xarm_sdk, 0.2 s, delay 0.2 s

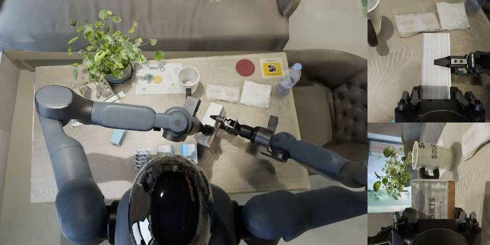R 387 -139 117, 43 86 -29, -7 -29 -96, 71. L 346 -116 126, 18 -39 -90, -42 -86 29, 51. Camera 6 -15 1267, 31 -1 -95, 0 -100 1
right.set_servo_cartesian([387.4, -138.7, 116.5, -106.9, -3.3, -25.4])
right.set_gripper_position(589)
left.set_servo_cartesian([345.6, -116.2, 125.5, 162.1, -18.9, -20.0])
left.set_gripper_position(421)

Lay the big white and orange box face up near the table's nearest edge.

right.set_servo_cartesian([387.6, -138.7, 116.5, -106.9, -3.3, -25.4])
right.set_gripper_position(555)
left.set_servo_cartesian([344.7, -117.1, 125.6, 162.1, -18.9, -20.0])
left.set_gripper_position(645)
